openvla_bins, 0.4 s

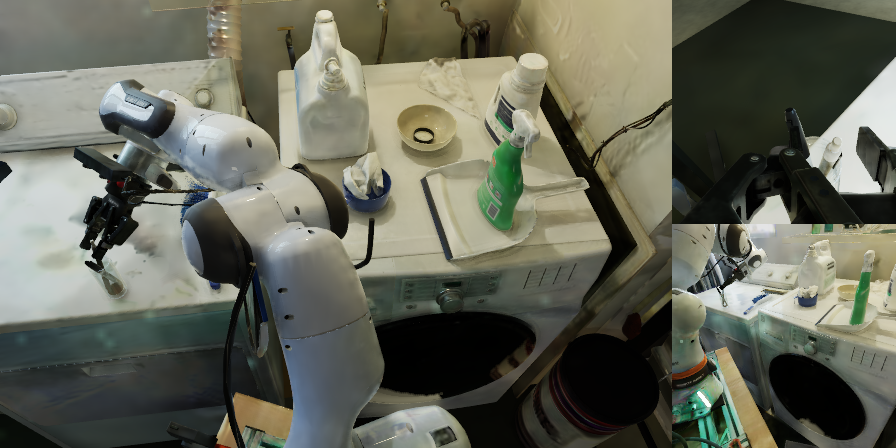R -480 50 977, -48 88 -7, -75 -36 55, 46. Camera 979, -1 -61 -80

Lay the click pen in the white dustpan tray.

128 128 129 129 128 128 7
